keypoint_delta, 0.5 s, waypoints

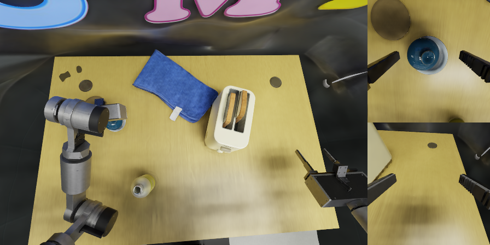R 482 569 36, -2 61 79, 100 -3 5, 92. L -235 630 170, -3 97 22, 99 0 14, 91. Camera 731, 6 97 23, 100 -6 0

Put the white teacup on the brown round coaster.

R500500500 L500550497506501500497501499
